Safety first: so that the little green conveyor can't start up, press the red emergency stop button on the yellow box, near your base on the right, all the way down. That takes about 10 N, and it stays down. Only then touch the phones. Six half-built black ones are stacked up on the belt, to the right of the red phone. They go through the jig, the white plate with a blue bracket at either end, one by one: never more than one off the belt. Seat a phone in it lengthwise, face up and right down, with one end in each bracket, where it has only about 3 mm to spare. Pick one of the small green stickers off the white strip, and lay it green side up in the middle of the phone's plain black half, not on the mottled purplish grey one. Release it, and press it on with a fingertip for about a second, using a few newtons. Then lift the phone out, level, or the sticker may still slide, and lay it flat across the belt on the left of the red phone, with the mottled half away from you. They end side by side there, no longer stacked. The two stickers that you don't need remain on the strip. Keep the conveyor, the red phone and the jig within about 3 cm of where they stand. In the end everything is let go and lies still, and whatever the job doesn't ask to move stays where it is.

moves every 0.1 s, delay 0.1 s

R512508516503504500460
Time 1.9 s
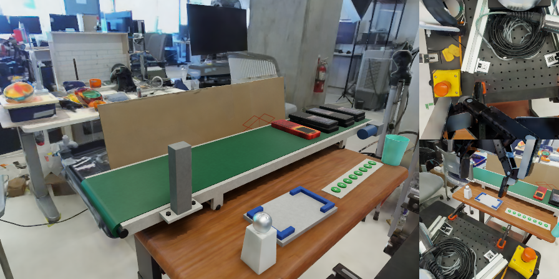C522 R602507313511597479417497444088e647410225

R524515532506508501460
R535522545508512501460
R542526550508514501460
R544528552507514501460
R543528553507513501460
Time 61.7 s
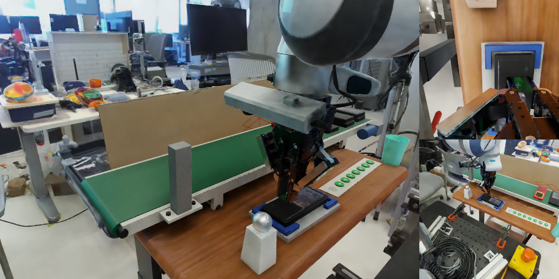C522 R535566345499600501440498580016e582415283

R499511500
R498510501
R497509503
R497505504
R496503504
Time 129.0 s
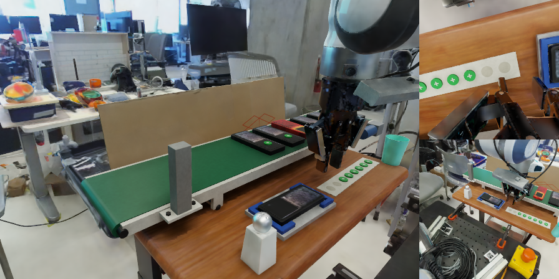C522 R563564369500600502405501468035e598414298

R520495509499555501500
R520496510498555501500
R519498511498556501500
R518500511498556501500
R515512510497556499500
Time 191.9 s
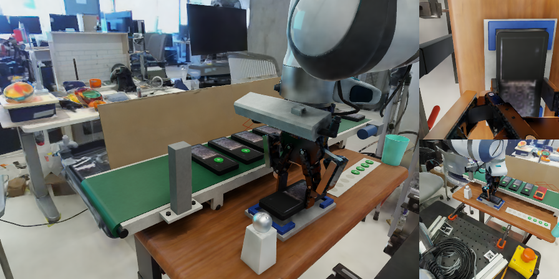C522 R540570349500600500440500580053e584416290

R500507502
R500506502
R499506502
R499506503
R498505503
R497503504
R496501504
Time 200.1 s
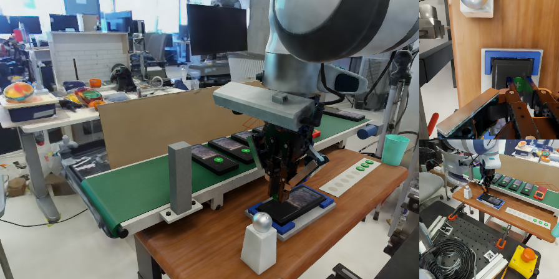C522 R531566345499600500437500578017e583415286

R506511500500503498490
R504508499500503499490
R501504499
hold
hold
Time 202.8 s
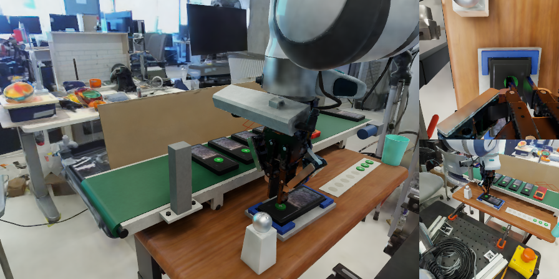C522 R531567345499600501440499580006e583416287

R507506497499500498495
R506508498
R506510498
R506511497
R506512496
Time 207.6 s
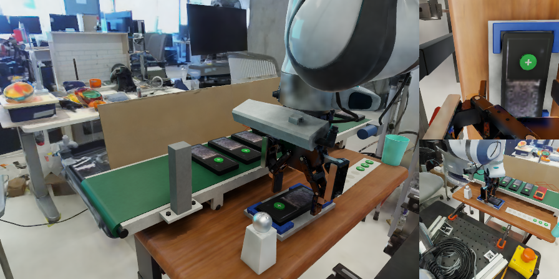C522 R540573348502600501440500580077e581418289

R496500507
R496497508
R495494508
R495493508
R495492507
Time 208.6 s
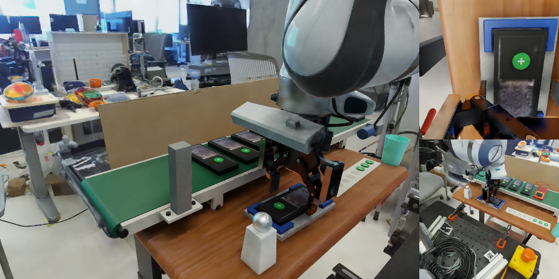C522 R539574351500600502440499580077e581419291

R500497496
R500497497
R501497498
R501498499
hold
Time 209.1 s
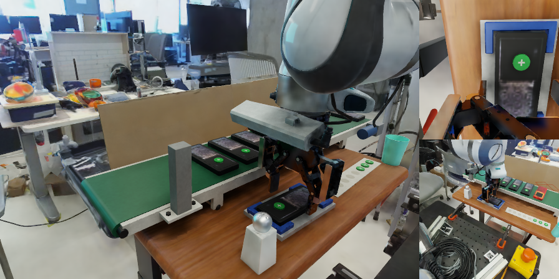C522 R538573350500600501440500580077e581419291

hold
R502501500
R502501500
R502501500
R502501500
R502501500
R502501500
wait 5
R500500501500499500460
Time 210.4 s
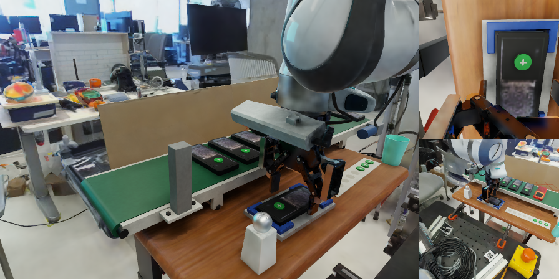C522 R539573350501600500440500580077e581418291

R500501501500499500460
R500501501500499500462
R500501500500500500472
R500501500500500500482
R500501500500500500483
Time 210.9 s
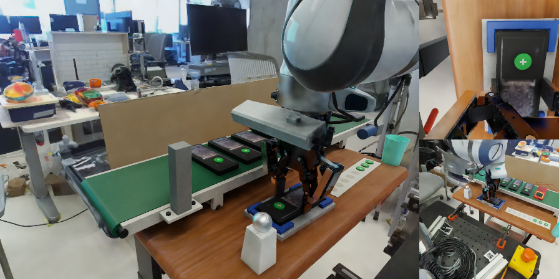C522 R539573350501600500440500580053e583417290

R500501500500500500483
hold
R500493497
R501486495
R501473495
R501461495
R496448496500489500490
R491440498500478500490
R480450502500469500490
R471462507499465500490
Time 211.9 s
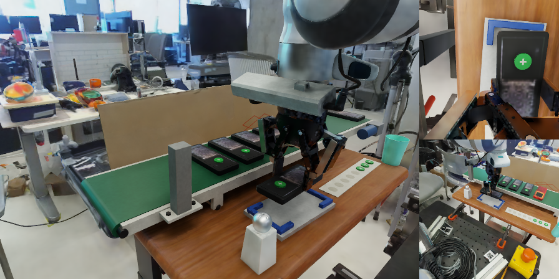C522 R537558350500600501427499568053e588413287

R461478513499463499490
R452491518500462499490
R448499522500461499490
R446505526500461498490
R445508528500461498490
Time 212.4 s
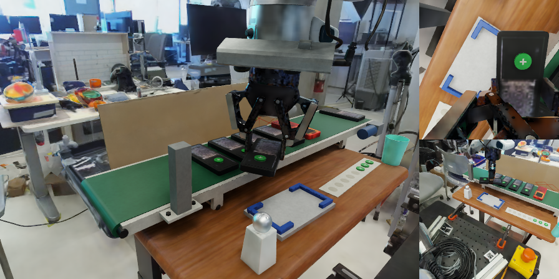C522 R522551354499600501403498526053e587413287

R444508529500461498490
R443507525499461498490
R442506521499461498490
R441506512500461498490
R441505504500461499490
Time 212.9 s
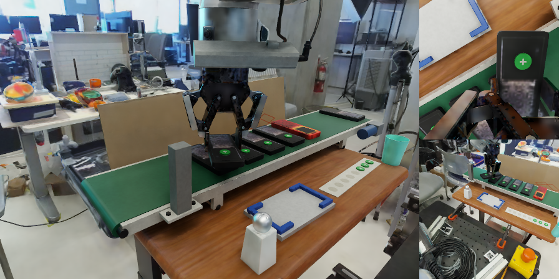C522 R504552361499600501403500476053e579421294

R442509496500461499490
R444512492500461499490
R460517496500473499490
R475521501499485499490
R487521506499493499490
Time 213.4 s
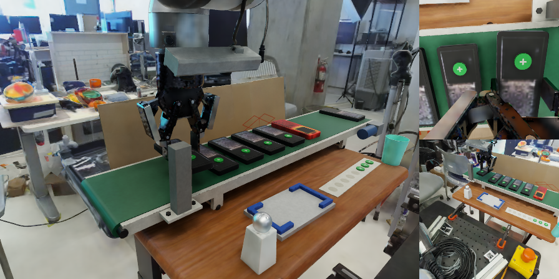C522 R489555357499600501420500440053e573429297

R493519508500497499490
R493515507
R492512505
R492509505
R492508506
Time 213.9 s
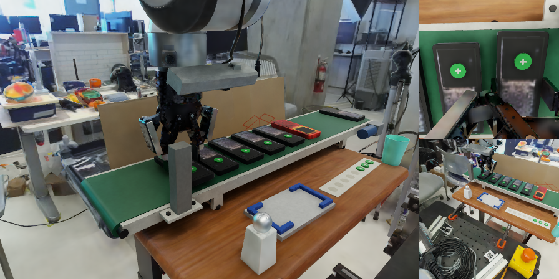C522 R491560358501600499421500438053e572432299

R491506506
R490504505
R489503504
R489503504
R490503503
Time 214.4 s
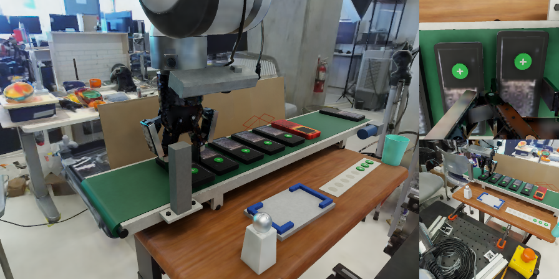C522 R490561359501600500422501438053e571433300

R493503502
R496502502
hold
hold
hold
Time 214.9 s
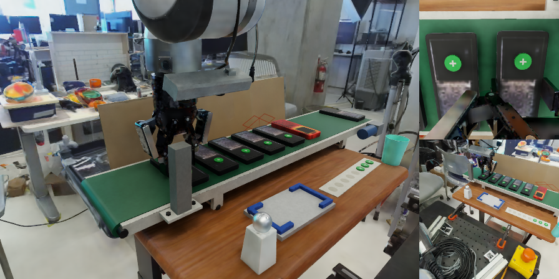C522 R488562360500600501422500437053e570434300

hold
hold
hold
R501500498
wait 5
R502499499500500500514
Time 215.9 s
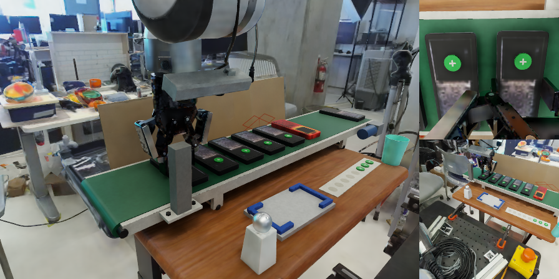C522 R488562360500600501422500437053e570435300

R502499499500500500511
R502499499500500500511
R502499499
R502483499
R501466499
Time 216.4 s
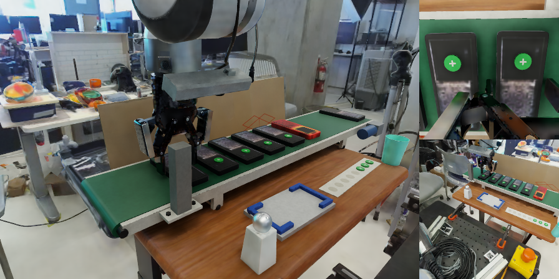C522 R488562360500600501422500437064e571433300

R518462512
R536463523
R555475536499499499517
R567486543498497499517
R572494545498496499514
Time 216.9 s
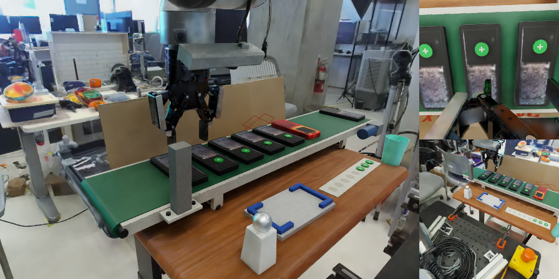C522 R498552370499600502421500439076e577429302

R570497544498496499500
R566497543499496500500
R563496542499496500500
R561495542499496501500
R560495543499497501500
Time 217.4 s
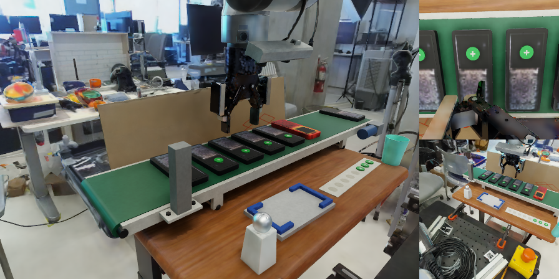C522 R524552389502600501421502438081e587427308

R560495543499497502500
R559495544499497502500
R558495545499497502500
R556495547499497502500
R555495549499497503500
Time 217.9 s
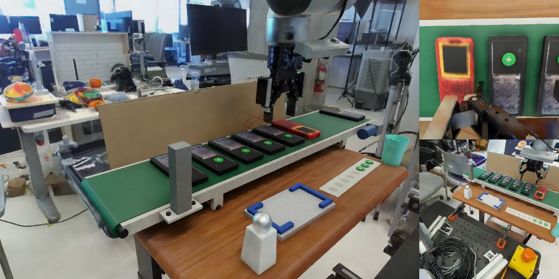C522 R549551406502600501422502438081e595427314

R554497551499497502500
R554500552498496502500
R553502553498496502500
R552503555498496502500
R552503556498497502500
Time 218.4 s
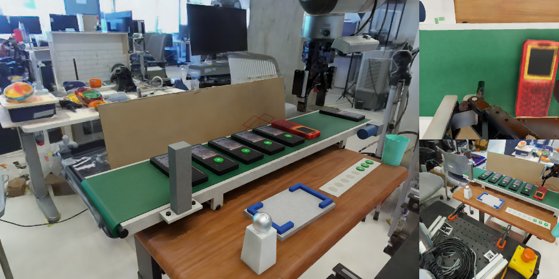C522 R573550424502600502422502437081e603431321

R552503557498497502500
R552503557498496502500
R552503558498496502500
R552503559499496503500
R547512557499496503500
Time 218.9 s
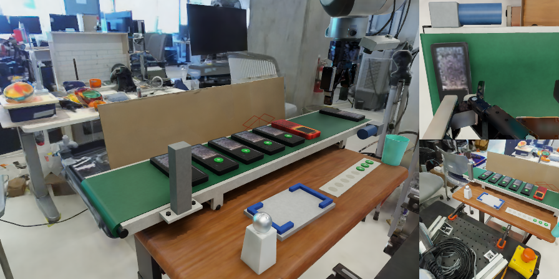C522 R597550441502600500422502437081e611442330

R543521554500496503500
R524527540500496502500
R507530528500495502500
R493526517500495502500
R488520512500495502500
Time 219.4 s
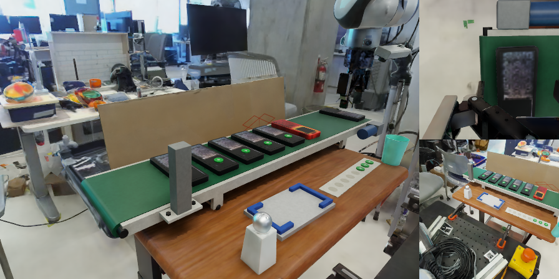C522 R610558453502600500422502437081e617457337

R489513509500496502500
R491508508500496503500
R492504507500496503500
R493501506500496503500
R493500506500496503500
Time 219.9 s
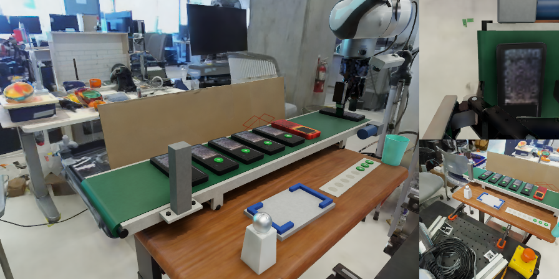C522 R609562454502600500422502437081e616463339

R493500505500497502500
R493500505500497502500
R493500504500497502500
R495500505500497502500
R497499504
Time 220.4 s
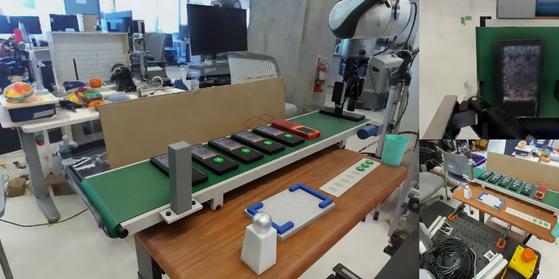C522 R608562454500600500423500436081e616464339

R499499503
R500499502
hold
hold
hold
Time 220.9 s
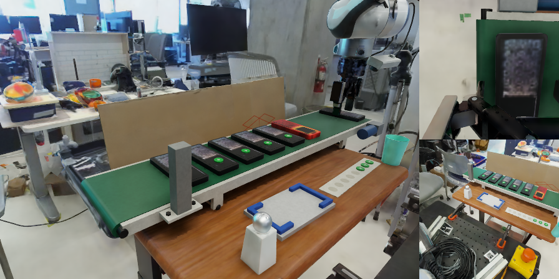C522 R607562455500600500424500434081e616465339

hold
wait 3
R501500499500500500460
R501501499500500500460
R501501499500500500460
R500501499500500500468
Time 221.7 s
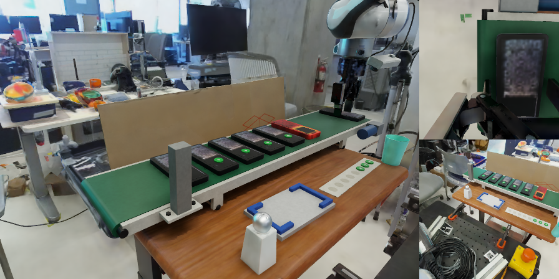C522 R607562455500600500424500435058e616465339

R500501499500500500478
R501501499500500500483
R501501499500500500483
R500501499500500500483
R500486499
R500472499
R491460490500488500490
R481451480499477500490
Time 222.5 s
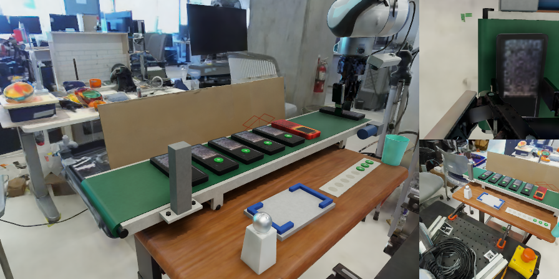C522 R607559456500600501426501433053e615462338

R464460462499474500490
R451473448498475499490
R443485438499477499490
R441493433499478498490
R442495432500478498490
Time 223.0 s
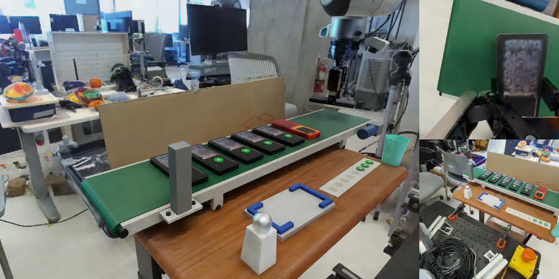C522 R590551443498600499448499415053e611446332

R445494433501479498490
R446492434501479499490
R447490435502479499490
R447490437502479499490
R447490438502479499490
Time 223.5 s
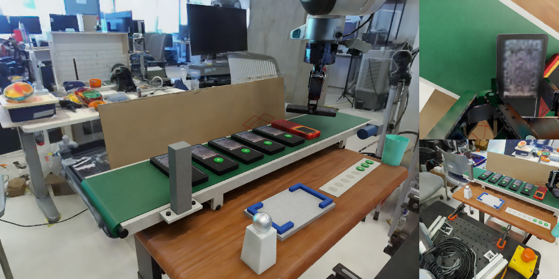C522 R567551422499600498471498404053e604433323

R447491439502479499490
R447491441503478500490
R447491442503478500490
R447491443503478500490
R449491442503478499490
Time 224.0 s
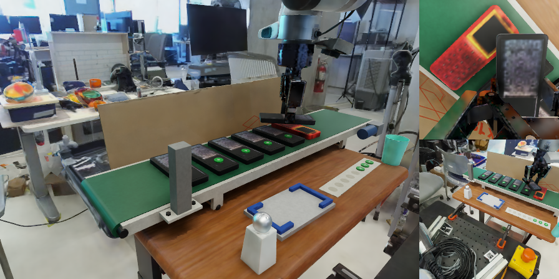C522 R545551400499600497495497400053e599426314

R450491441503478500490
R462492435503477500490
R474492429503476500490
R496491425503476500490
R513490423504476500490
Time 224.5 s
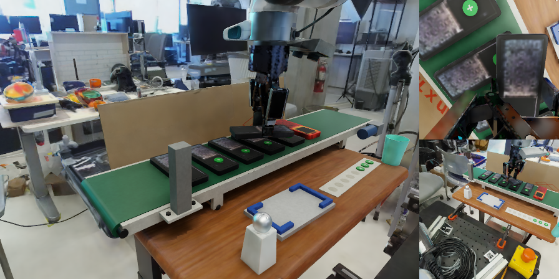C522 R529552377500600496522496402053e597420306

R528494424504476500490
R536499425504475500490
R532520439504473501490
R526539455504471501490
R516541474503478501490
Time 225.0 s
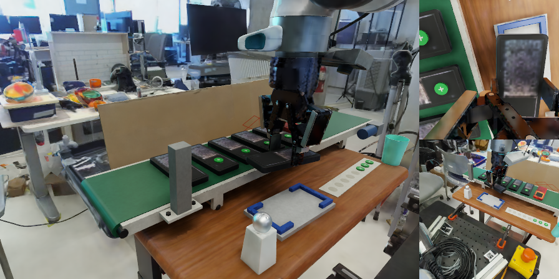C522 R538557353501600498550498413053e600413298

R507537487502486501490
R499526498502492502490
R496518503502495502490
R495511504502496502490
R494507504502497501490
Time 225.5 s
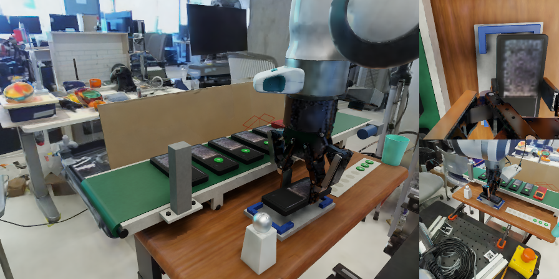C522 R542568348501600497558497418053e598415301

R493503504503497501490
R492501505503497501490
R492500505503497501490
R492499504502497501490
R491499504502498501490
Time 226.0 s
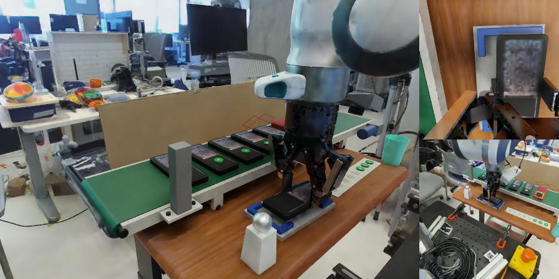C522 R542570348501600497558497419053e598416302

R491499504502498501490
R492499503502498501490
R495500502
R497500501
hold
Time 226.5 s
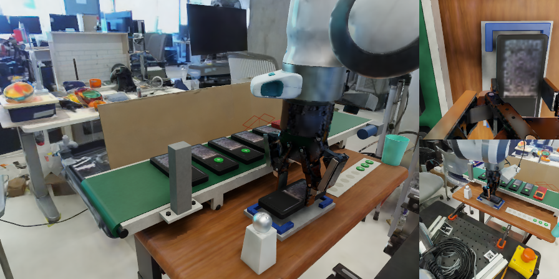C522 R540569349500600499561499421053e597416302

hold
hold
hold
hold
R500503500
R500506501
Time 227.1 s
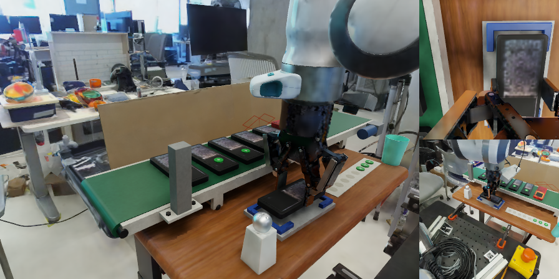C522 R540569349500600499560500420053e597417303

R500508501
R500507501
R500504501
R500502501
hold
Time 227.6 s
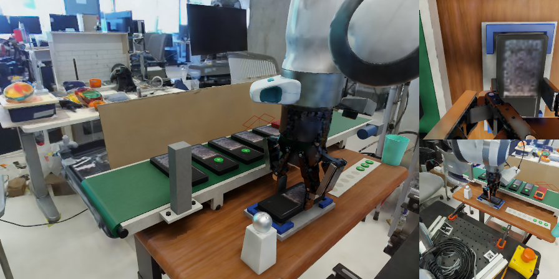C522 R540571350500600499560499420053e596418304

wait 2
R499501500
R499502500
R499503500
R500504500
R500505500
R500505500
R500504500
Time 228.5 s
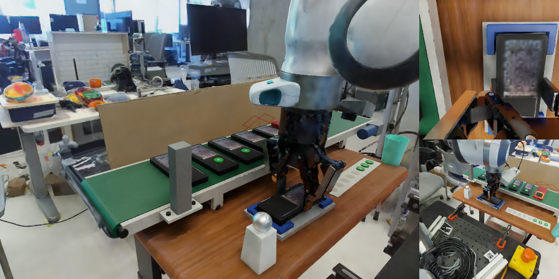C522 R540573350500600499560500420053e596418304

R500502500
hold
hold
hold
R500500500500500500518
R500499500500500500518
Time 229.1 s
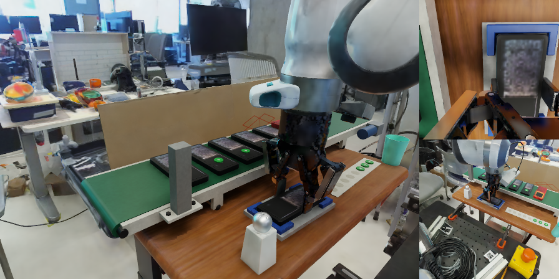C522 R540573350500600499560500420053e596419305

R500499500500500500518
R500500500500500500509
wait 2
R501486499
R501473498
R506466501500516500500
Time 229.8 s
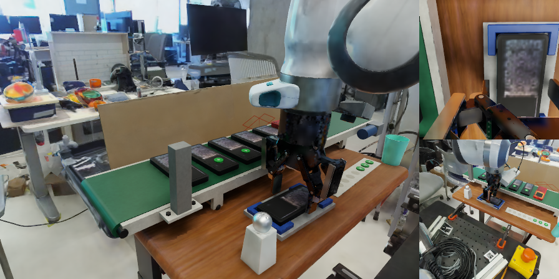C522 R540572350499600500560500420070e596418304

R511462502499532500500
R523470507498544500464
R534480511498550499464
R542489514498552499467
R543494514498553499477
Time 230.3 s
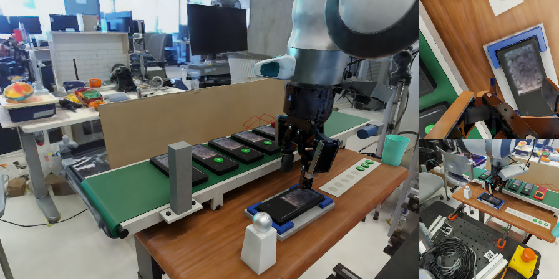C522 R545564358499600502514502401047e599414300

R541495513497554499488
R538494513498554500500
R536493513498554500500
R535493514498554500500
R534493515498554501500
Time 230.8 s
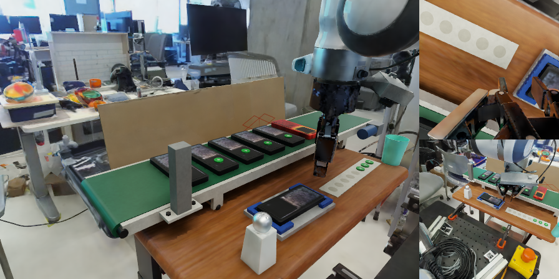C522 R559564367500600502447502415035e601414300

R534493516498554501500
R533493517498554501500
R532494518498555501500
R531495518498555501500
R530497518497554501500
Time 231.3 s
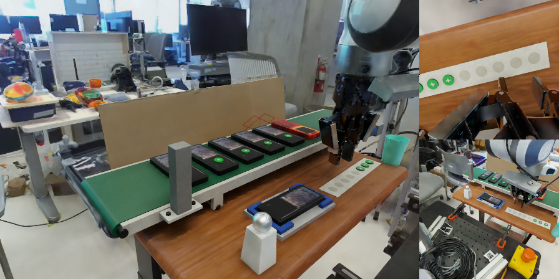C522 R573563377500600503405501469035e602414301

R530499518497554501500
R530501519497554501500
R530503520497554502500
R530504520496554502500
R525514517496554501500
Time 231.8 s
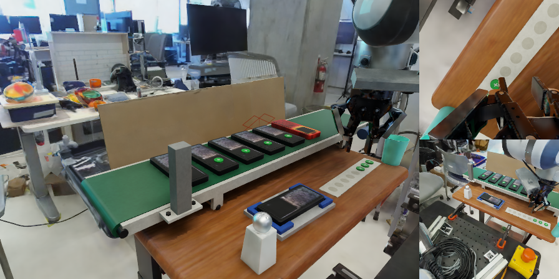C522 R586562386501600504407500537035e601416303

R520525513496555501500
R509531506496539501500
R502533501496522501500
R498528499496510501500
R497523499497506501500
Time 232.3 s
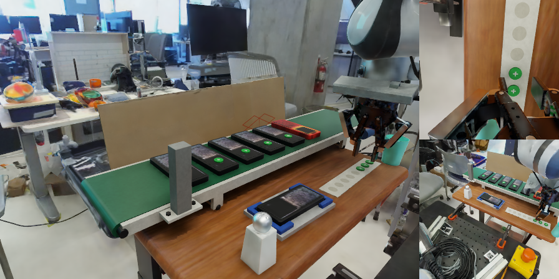C522 R592570390503600501432501573035e598421309

R496517499498504502500
R495513498499503502500
R494509498499502502500
R494506497499502503500
R494504497499502503500
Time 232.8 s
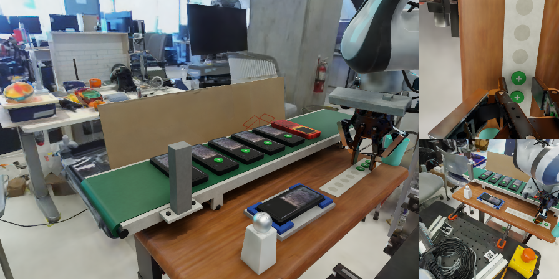C522 R592574390504600501433502574035e596424311

R495503497499502503500
R495503496498502503500
R495503496498502503500
R497503496
R499502497
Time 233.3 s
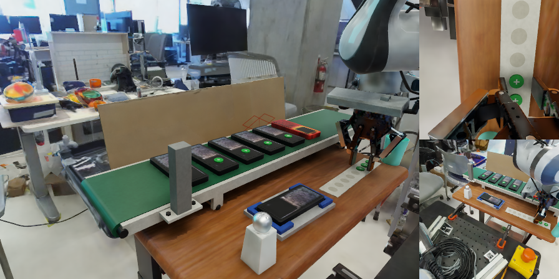C522 R590574390502600500435501576035e596424311

R501501499
hold
hold
hold
hold
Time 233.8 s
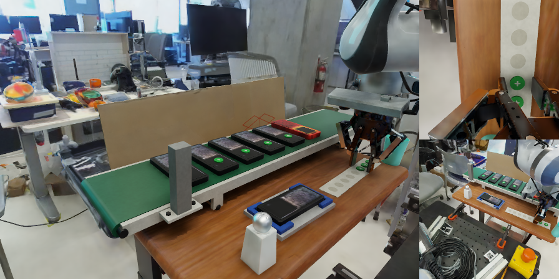C522 R591575390501600500435501576035e597424312

hold
hold
hold
R500501499500500500471
R500501499500500500471
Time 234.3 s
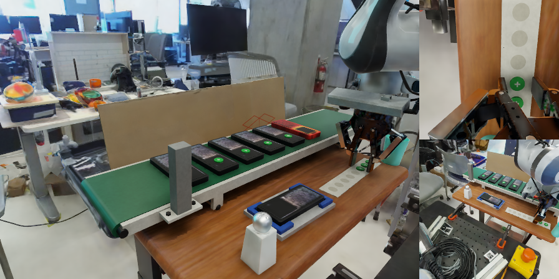C522 R591575390501600499434501575032e597424312

R500501499500500500474
R500501500500500499484
R500501500500500499490
R500501500500500499490
R500501500500500499490
hold
R501490498
R501479496
R491465488501501500490
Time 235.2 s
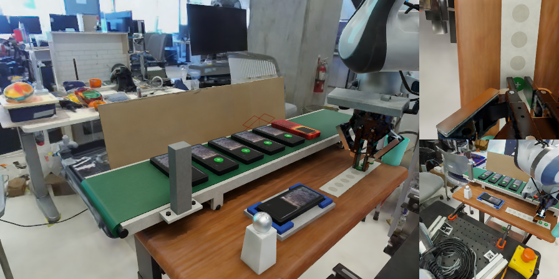C522 R590574390501600499434502575016e596423310

R481452481
R466458466502503501490
R455469453501504500490
R450482444500504500490
R449490442500504499490
